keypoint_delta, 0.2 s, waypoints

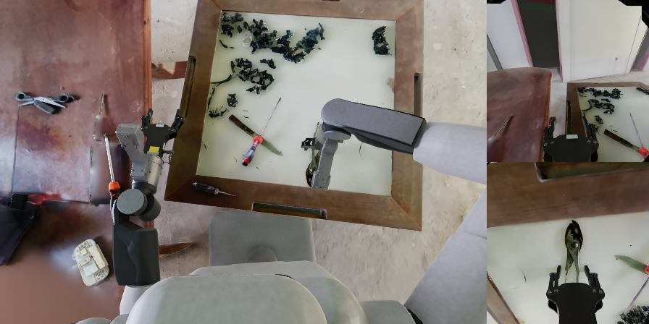R 169 880 219, 0 100 2, -97 -1 22, 59. L -264 719 284, 7 29 95, 100 1 -8, 70. Camera 893, -7 98 20, 100 7 0

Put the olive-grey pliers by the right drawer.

R499500500496500502505500499
